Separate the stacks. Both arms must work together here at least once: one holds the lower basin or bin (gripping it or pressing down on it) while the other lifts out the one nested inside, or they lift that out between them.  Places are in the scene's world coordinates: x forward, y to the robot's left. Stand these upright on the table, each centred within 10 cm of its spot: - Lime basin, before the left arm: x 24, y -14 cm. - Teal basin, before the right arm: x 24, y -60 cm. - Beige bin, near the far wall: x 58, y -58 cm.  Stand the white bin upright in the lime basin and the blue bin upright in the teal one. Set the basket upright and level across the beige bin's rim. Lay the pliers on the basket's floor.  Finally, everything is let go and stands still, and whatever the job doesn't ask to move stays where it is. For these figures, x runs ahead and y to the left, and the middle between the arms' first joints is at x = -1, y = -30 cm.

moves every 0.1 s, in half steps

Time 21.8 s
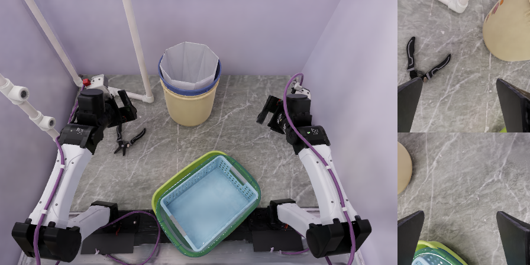C559 R571680371503562578594526476091 L438674372507554584595470511090

L496510503496500501460
L493520505490500501460
L481548511478500503465
L472572516467500507493
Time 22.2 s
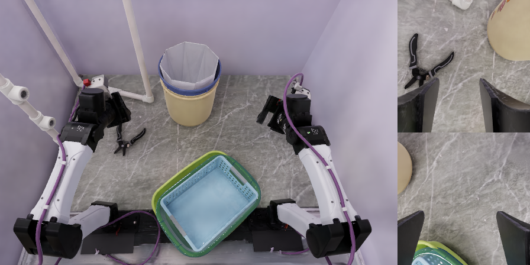C559 R571680371503562578594526476091 L436678374505559581595472515048

L477558511471502506500
L479558511471506506500
L480548513470508504500
L478540517474508504500
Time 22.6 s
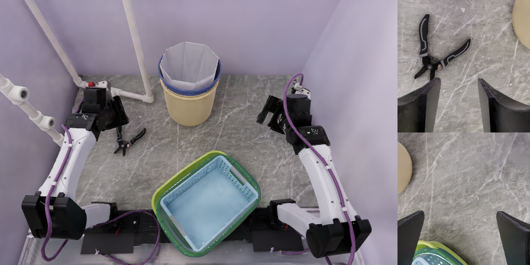C559 R571680371503562578594526476091 L431691375502574568595478521046

L475550522471508506500
L474554518469508507500
L478544517473508506500
L475550520470506504500
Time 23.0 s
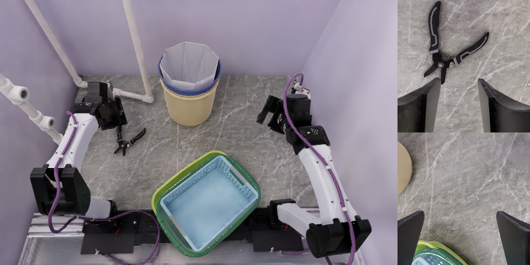C559 R571680371503562578594526476091 L427703377500585553596485524046

L472554518466506505500
L474546518470506504500
L472552518468506505500
L473548512471506506500
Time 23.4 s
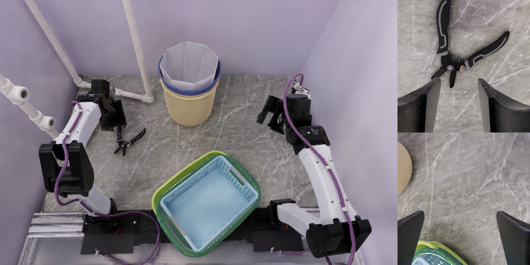C559 R571680371503562578594526476091 L423713380499593537596491525046

L474542514473506506500
L477530511479506505500
L479522507481504505500
L481514507485504506500
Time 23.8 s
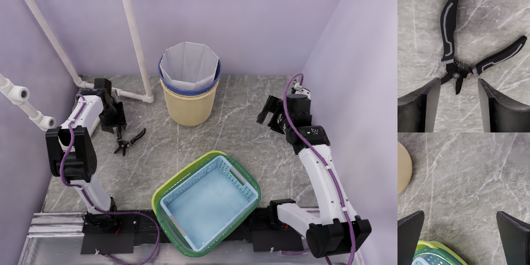C559 R571680371503562578594526476091 L421720382499597526597494524046

L481512507487504506500
L482512505487504506500
L482510503486502504500
L482506505489502506500
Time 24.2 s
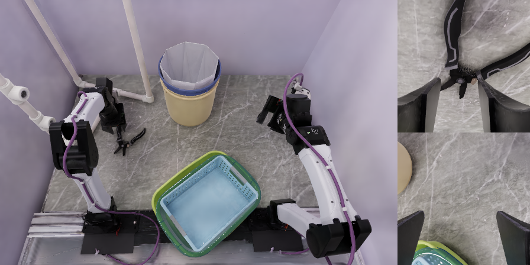C559 R571680371503562578594526476091 L420724383498598520597497524046

L484506504488502504500
L484506502491502505500
L486502502490502503500
L488498500494502503500
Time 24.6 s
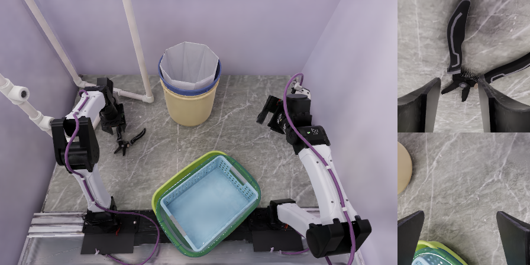C559 R571680371503562578594526476091 L419726383498599516597498524046

L490492501
L492490499
L492490499
L492490501
L494490501
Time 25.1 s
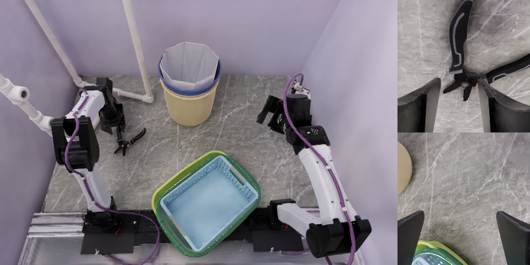C559 R571680371503562578594526476091 L418726383497599516597499524046

L494492501
L498500498
L499502496
hold
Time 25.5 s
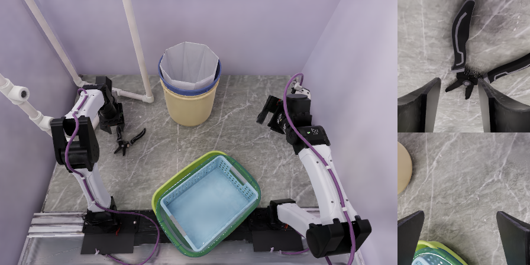C559 R571680371503562578594526476091 L417725383497599515597500523046

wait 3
L500512502
L501524504
L501538504
L501548504
L502556498
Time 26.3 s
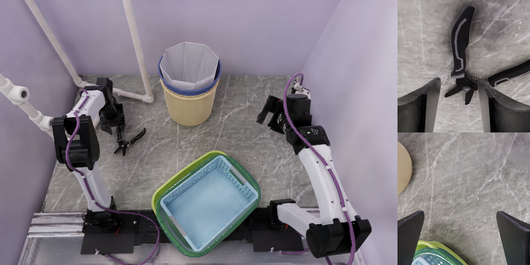C559 R571680371503562578594526476091 L417728384497599515597500523046

L501558496
L502552498
L500548500
L500534500
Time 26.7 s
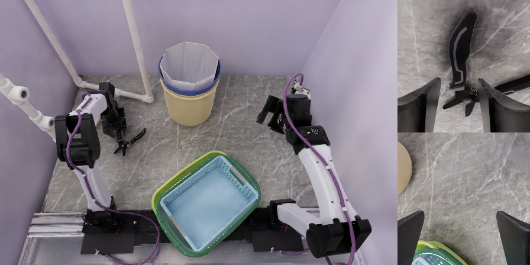C559 R571680371503562578594526476091 L417734383497599514597500523046

L502526498
L501518496
L501516494
L501516492
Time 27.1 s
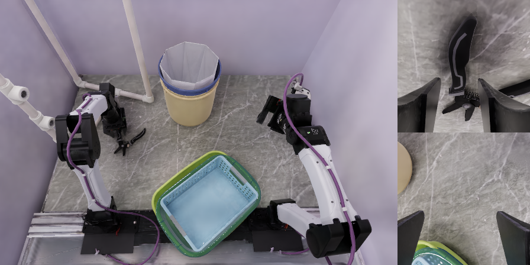C559 R571680371503562578594526476091 L417735384497599516597500523046

L501516492
L503512491498500500460
L502506498500500502460
L500504500500500502467
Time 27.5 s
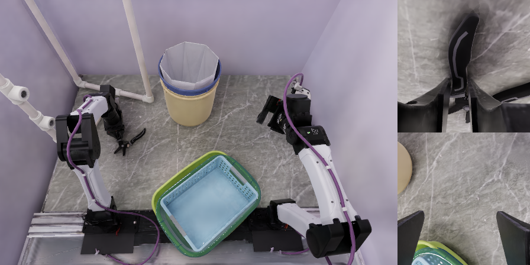C559 R571680371503562578594526476091 L417737383497599515597500523022

L502502500500500500480
L500490500500500500480
L500478500500500500480
L500452500
L502428500
L502390502
L501356508
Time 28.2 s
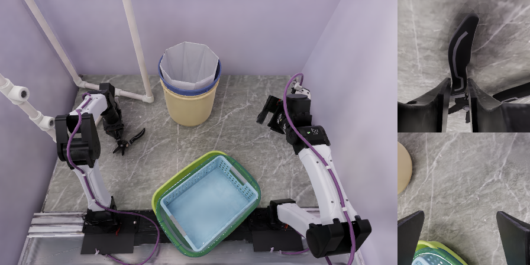C559 R571680371503562578594526476091 L417732382496599512597501523022

L501358510506500501490
L504374499506500499490
L506408487
L506432483
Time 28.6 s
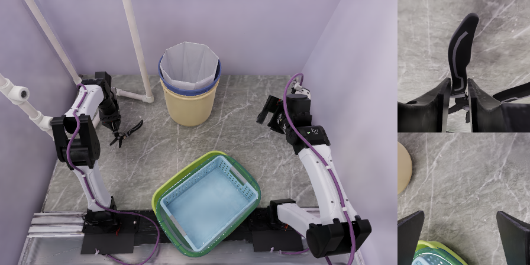C559 R571680371503562578594526476091 L417722384496599512597502523022

L504444489
L506444499508500499490
L505444505510500499490
L505448507512500498490
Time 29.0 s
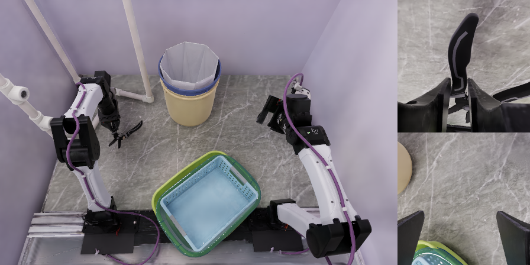C559 R571680371503562578594526476091 L417718383496599511597502523022

L503462504510500499490
L502484500
hold
L502512502
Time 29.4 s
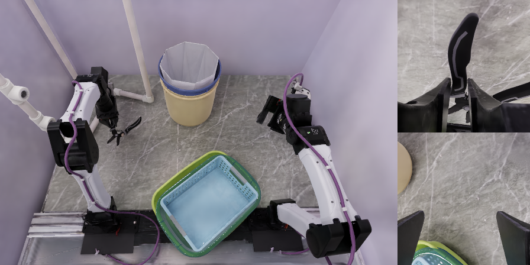C559 R571680371503562578594526476091 L417713383495599516597501523022

L502512502
L503512504
L502512502
L502512502
L500512502
L500512502
L500510502
L503506504
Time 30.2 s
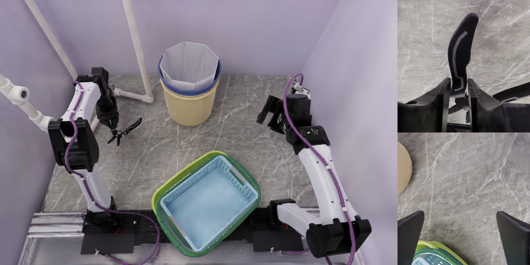C559 R571680371503562578594526476091 L417714383496599514597501523022

L500502502
L500500502
hold
hold
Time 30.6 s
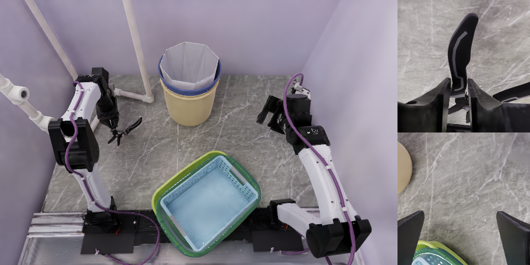C559 R571680371503562578594526476091 L417715383496599515597501523022

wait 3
L511494492500502500490
L520488485500506500490
L542476467500510500490
L562464452500516500490
L569454445500516500490
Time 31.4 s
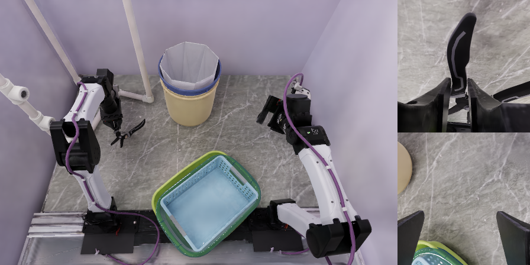C559 R571680371503562578594526476091 L422714381497599514598501518021

L570440441502516502490
L567440435500514500490
L568446427498514500490
L551460436496510501490
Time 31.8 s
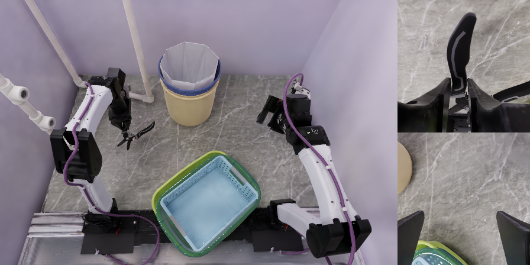C559 R571680371503562578594526476091 L433706375499598517600500508021

L551464434494510503490
L553464433494510503490
L562462426494514503490
L549466434496510503490
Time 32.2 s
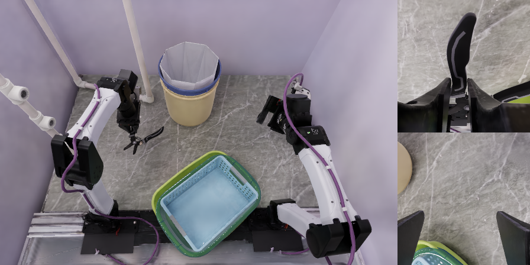C559 R571680371503562578594526476091 L443702369501599517600499500021

L547472432497510505490
L547478432497510505490
L558482427497512505490
L549484436497510505490
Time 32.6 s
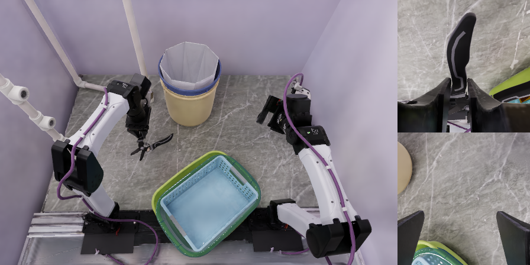C559 R571680371503562578594526476091 L453699362502599516600499491021

L547486436497510505490
L545490437499508504490
L554494431499512504490
L543494439499510504490
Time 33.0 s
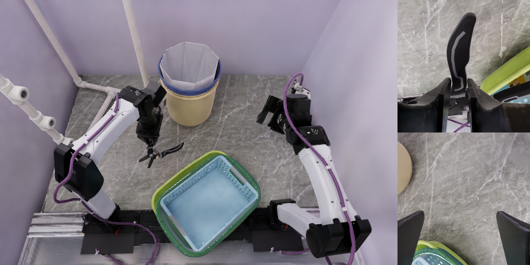C559 R571680371503562578594526476091 L464699354504599515598499482021

L544490441501510504490
L542492443501508506490
L551492436501510506490
L540492441501510506490
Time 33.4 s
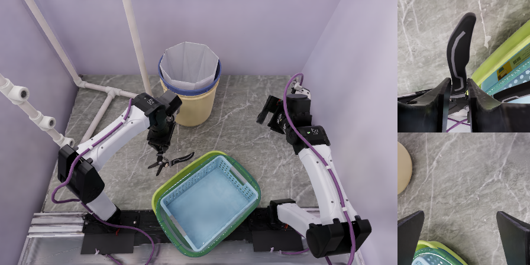C559 R571680371503562578594526476091 L474698347506599515596498473021

L540492445501508506490
L539492448501508506490
L552490444503510506490
L544490453503508504490
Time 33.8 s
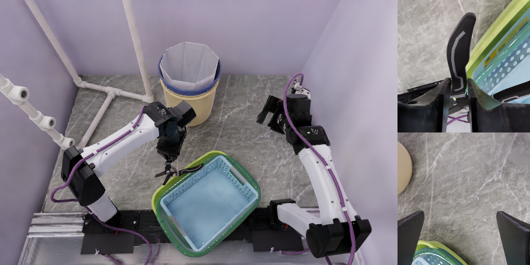C559 R571680371503562578594526476091 L482698338507599514594499465021

L548490458503508504490
L551492462503508504490
L562492456505512503490
L553492460505510503490
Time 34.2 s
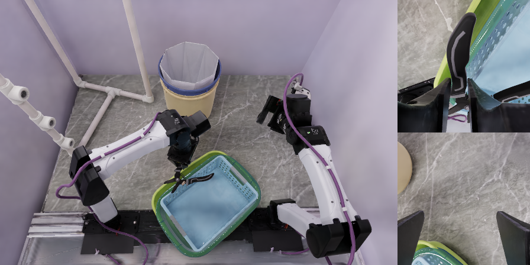C559 R571680371503562578594526476091 L492698331508599513591498458021

L551492460505510503490
L551490464505508503490
L563490458505510503490
L549492462505510503490
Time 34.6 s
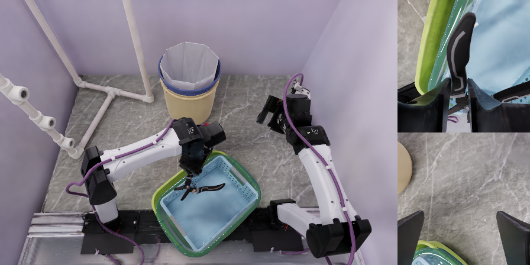C559 R571680371503562578594526476091 L502698324510599513587497451021

L549502460505510503490
L547508463505510505490
L561514459505512503490
L548510467505508503490
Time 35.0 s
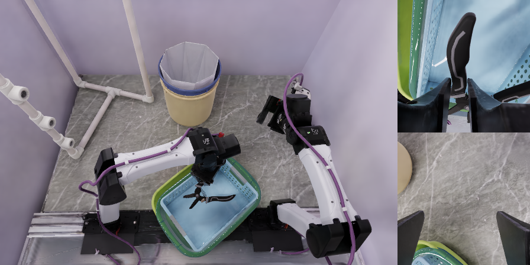C559 R571680371503562578594526476091 L511700317510599512583498444021

L527534480505504503490
L514552496506500501490
L510576502506498501490
L505568503507498503490
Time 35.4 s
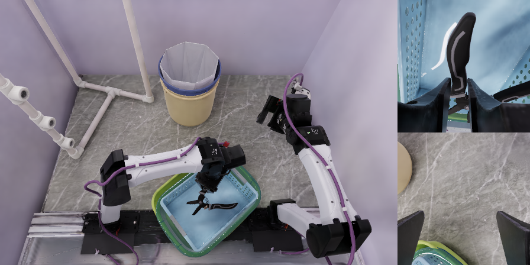C559 R571680371503562578594526476091 L513708315508599511582500442021

L507566505506498501490
L511560506508498499490
L507566505506498501490
L503560506506498501490
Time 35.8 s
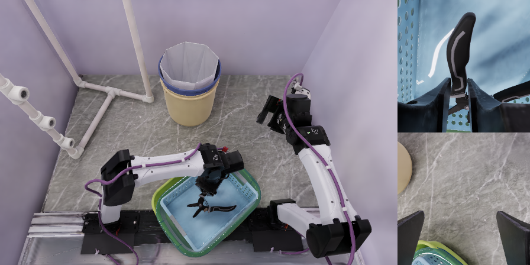C559 R571680371503562578594526476091 L513717315508599511582499443021

L503552506506498501490
L503544506506500501490
L501538506506500501490
L501534504507500503490
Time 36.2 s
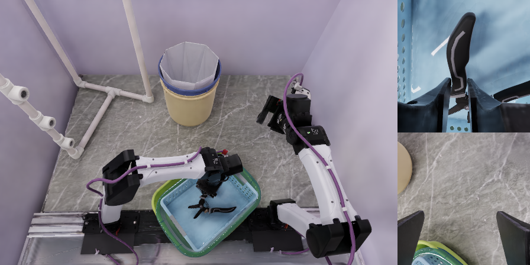C559 R571680371503562578594526476091 L514722315509599511582499443021

L497532505507500503490
L494530503507498503490
L492530503507500503490
L492528503505500505490
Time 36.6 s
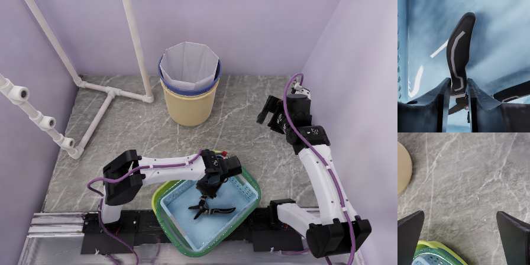C559 R571680371503562578594526476091 L514725315510599511582498443021

L494520503505500505490
L494516503505500505490
L492512503505500505490
L492510503507500503490
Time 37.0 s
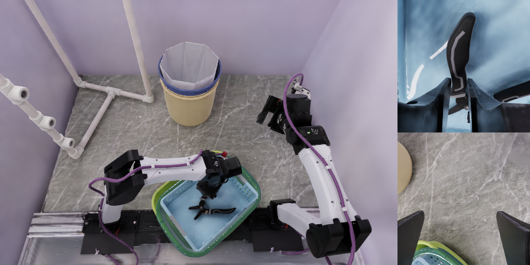C559 R571680371503562578594526476091 L514726315510599511582498443021

L492510503507500505516
L492510501505500505516
L490508501505500505515
L492506501
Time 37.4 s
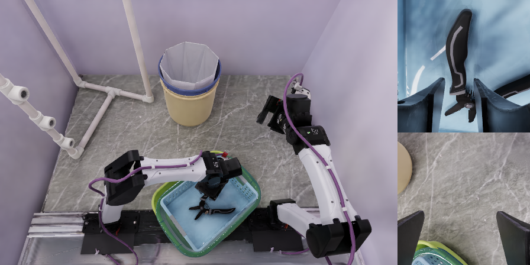C559 R571680371503562578594526476091 L514727315509599513582500442036

L492506501
L492506501
L494506499
L494504499
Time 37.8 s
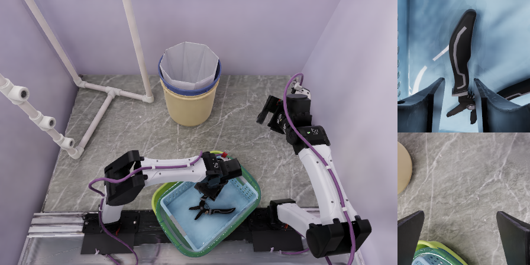C559 R571680371503562578594526476091 L514727316508599514582501442036

hold
hold
hold
R497504496500496498460 L498490498
R495506491497492496460 L498478498
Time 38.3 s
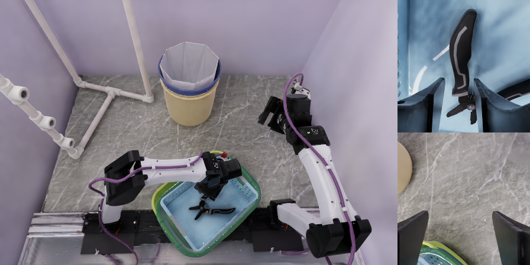C559 R571680371503562578594526476067 L514727315508599514582501443036

R489516477495480493460 L498452500
R483526464492468489485 L502426500
R479532455490462487490 L509400503
R475530453490458487500 L506386501
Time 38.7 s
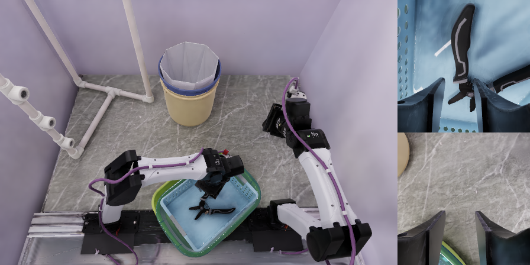C559 R569683367497565576597521486039 L514720316508599514582502443036

R475528457490460489500 L500390500
R473532454486456488500 L476394491500492498500
R470538448484450488500 L457398484497484496500
R475530457486460490500 L455420484497484496500
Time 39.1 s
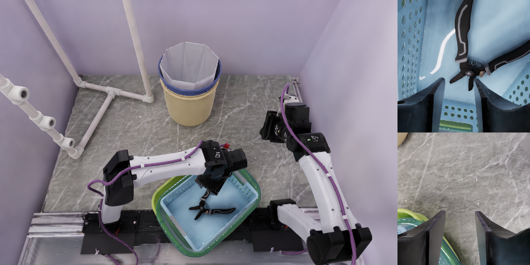C559 R567687361487570571599516502039 L513709315506599514584502445036

R473534454486458490500 L442432478499476490500
R470534450486456490500 L431448474500466486500
R471530456489460492500 L436466475498468488500
R469532452485458492500 L432474476498464486500
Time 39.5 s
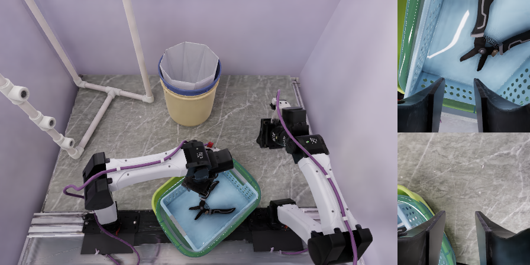C559 R564691356479574564598512518039 L502704311506599514590500457036

R468532450485456492500 L436480475500462484500
R471530456485460494500 L440488479498466486500
R470536450483458494500 L440484479499462482500
R470538448481458493500 L442482478499460480500
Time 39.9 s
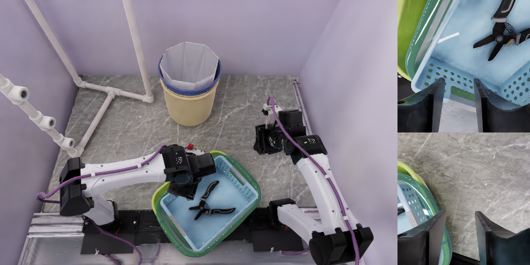C559 R561694352473578556594511531039 L493703307507599514595498469036

R471536452481462495500 L446488480498464484500
R468538448479460495500 L440486479498462484500
R468542448477460495500 L436488477496460484500
R468540450477462495500 L436494477494464489500
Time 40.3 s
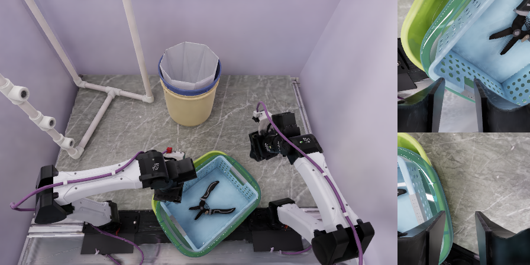C559 R556699345466583544587511547039 L481703303511598515599491488036

R468538450477464495500 L434490476494464487500
R473534455479468497500 L438490475492466489500
R475532457481470497500 L435496473491468491500
R480528463484476498500 L448496477491474495500
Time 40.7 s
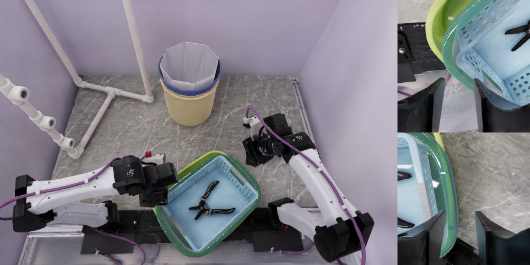C559 R553703341463587532581512558039 L472702300514598516599485503036

R485520470488482500500 L457496480491476495500
R491512477490488501500 L463498483491480497500
R493508483492492501500 L465498483491482497500
R493508483492492501500 L467496483491486497500
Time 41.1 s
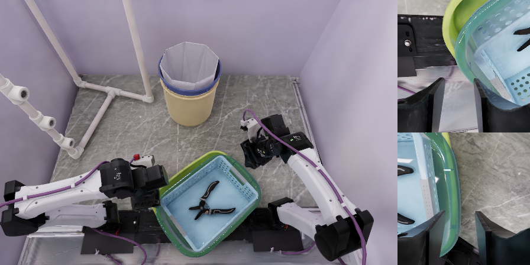C559 R552704340463588530579513560039 L467702298515598516598483512036

R494508485492492501500 L471496484491486497500
R494508485492492501500 L474498486492488499500
R494506487494494501500 L476498485492488499500
R496504488496496501500 L476498485492490499500
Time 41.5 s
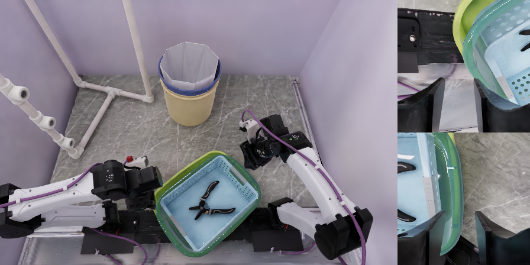C559 R552705338462588526577515562039 L464702297515598516597482517036

R499502492 L480500487492492499500
R499502496 L484500488494494499500
L489500492494496499500
L493498493494498501500
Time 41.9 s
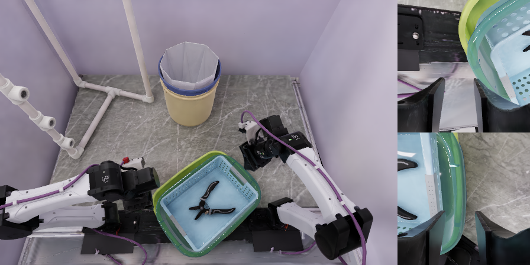C559 R551705338461589525576516563039 L463702296515598515597482519036

L493498493
L495498493
L495498495
L497498496
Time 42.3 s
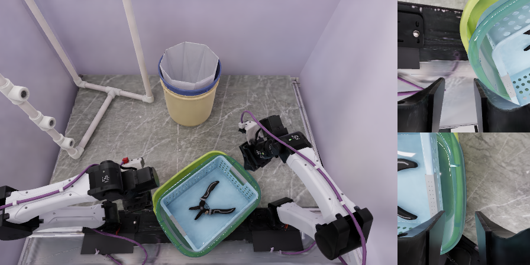C559 R551705338461589525576516563039 L463702296515598514596483520036

L500496498
hold
hold
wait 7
R498510500
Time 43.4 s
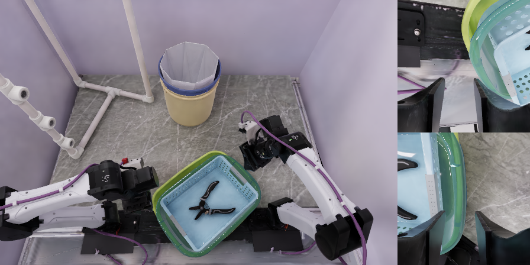C559 R551705337461589525576516563039 L462702295514598513596483521036

R496522499
R495534497
R493538497
R494536503
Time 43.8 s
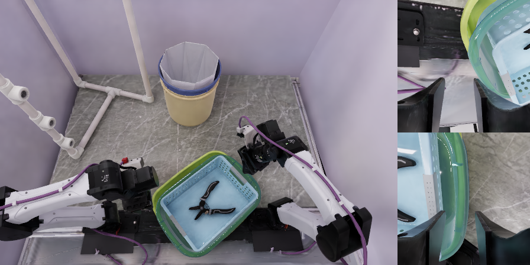C559 R551711336461589523576516563039 L462702295515598513596483521036

R495534505504504501500
R495534509504506501494
R495536507504504501494
R493532509
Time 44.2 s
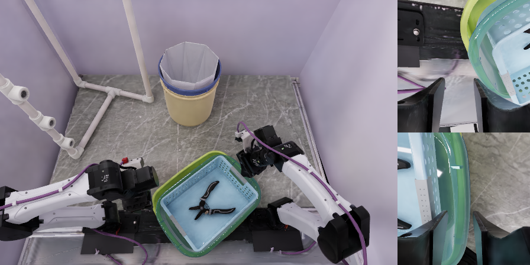C559 R550717335461589523576517563033 L462702295515598513596483520036

R495528509
R496514511504504499500
R498506510504504499500
R500500510504504499494
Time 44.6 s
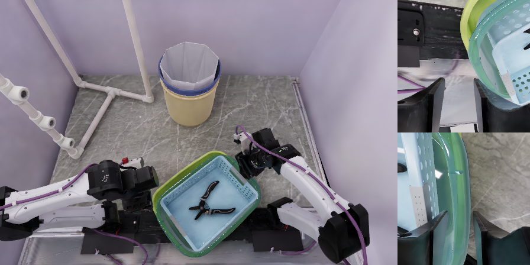C559 R549720335461589524576517563033 L462702295515598513596483520036

R501500508502504500494
R503502506502504500495
R503502504
R503502504
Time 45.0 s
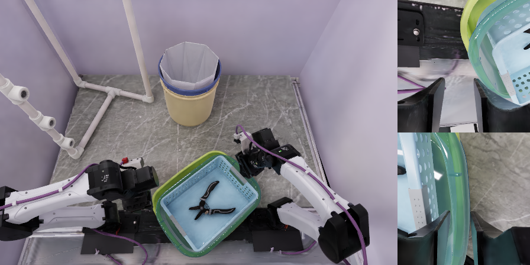C559 R549720335461588525576516562027 L462702295515598513596483520036

R503500504
hold
hold
R500498500500500500473
